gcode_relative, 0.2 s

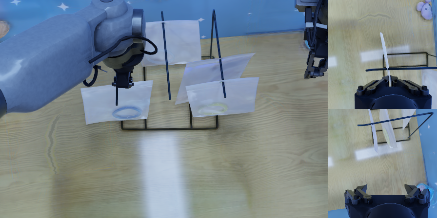R 503 -396 357, 0 1 -100, 98 -21 0, 88. L 529 -22 266, -1 0 -100, 99 -15 -1, 6. Camera 100 -44 1328, 32 -5 -95, -14 -99 0

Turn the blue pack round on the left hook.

T1 G91 G1 X0.0 Y0.0 Z0.0 A0.0 B0.0 C0.0 S89.4
T2 G91 G1 X0.2 Y0.0 Z1.8 A-0.1 B-0.4 C-0.1 S15.1
